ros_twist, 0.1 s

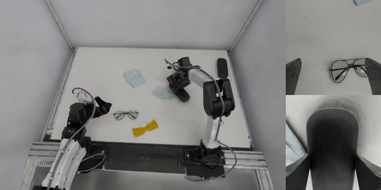R 403 -185 33, 33 23 -91, 57 -82 0, 62. L 227 240 107, 88 -25 -41, 0 -85 53, 91. Camera -182 -12 960, 49 4 -87, 5 -100 -2

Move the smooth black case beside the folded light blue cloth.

right_twist: {linear: {x: 0.005, y: 0.010, z: 0.139}, angular: {x: 0.01, y: -0.03, z: 0.00}}
right_gripper: {position: 0.022}
left_twist: {linear: {x: 0.000, y: 0.000, z: 0.000}, angular: {x: 0.00, y: 0.00, z: 0.00}}
left_gripper: {position: 0.091}
